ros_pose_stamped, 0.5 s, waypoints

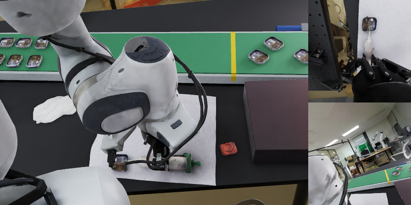R 306 -110 24, 0 0 -100, 100 -3 0, 27. Camera -123 -204 748, 63 14 -76, 9 -99 -11
pose: {position: {x: 0.3057, y: -0.1103, z: 0.0236}, orientation: {x: 0.716, y: 0.698, z: 0.001, w: 0.001}}
gripper: {position: 0.0265}

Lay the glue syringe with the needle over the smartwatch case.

pose: {position: {x: 0.3058, y: -0.1099, z: 0.0225}, orientation: {x: 0.717, y: 0.697, z: 0.000, w: -0.002}}
gripper: {position: 0.0004}
